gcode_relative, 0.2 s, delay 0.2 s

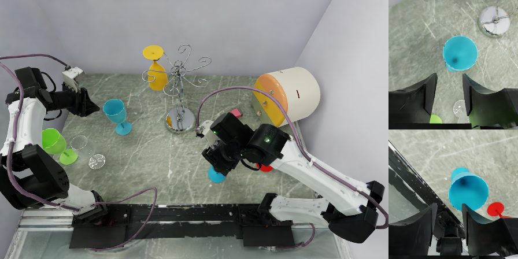R 137 -117 209, 26 36 -90, 82 -58 1, 43. L 364 350 220, 64 -54 -55, -59 -80 10, 44. Camera -124 -4 854, 52 -4 -86, -1 -100 4

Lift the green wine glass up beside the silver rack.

T1 G91 G1 X0.0 Y0.0 Z0.0 A0.0 B0.0 C0.0 S43.5
T2 G91 G1 X-20.0 Y20.1 Z1.3 A3.2 B3.7 C2.5 S43.6
